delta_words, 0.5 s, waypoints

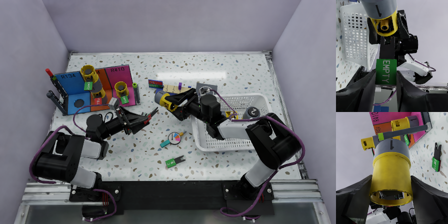R 9 811 497, -73 23 64, 11 97 -23, 56. L -91 800 411, 86 1 51, -4 -100 8, 32. Camera 967, 0 87 49, 100 0 0

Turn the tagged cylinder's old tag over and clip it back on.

R left 5 up 17 tipaway 3 ccw 2 tipleft 2 close 14 L right 15 up 5 away 14 tipnear 4 cw 2 tipright 4 close 16
